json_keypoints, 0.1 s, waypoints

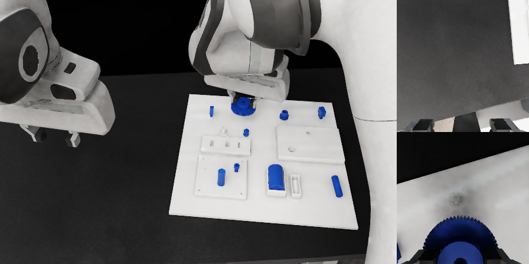R 610 -171 65, 0 0 -100, -45 -89 1, 33. L 332 191 257, 0 0 -100, -26 -97 0, 43. Camera -121 3 710, 70 -6 -71, -8 -100 0
{"right": {"points": [610.7, -170.7, 185.1, 622.1, -147.7, 64.9, 598.5, -194.8, 65.2]}, "left": {"points": [332.5, 191.0, 377.1, 324.1, 161.1, 257.0, 340.5, 221.5, 257.1]}}

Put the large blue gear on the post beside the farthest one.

{"right": {"points": [616.5, -169.7, 170.1, 621.4, -160.8, 50.1, 612.5, -178.7, 50.1]}, "left": {"points": [332.4, 191.0, 377.0, 324.3, 160.2, 257.0, 340.5, 221.3, 256.9]}}
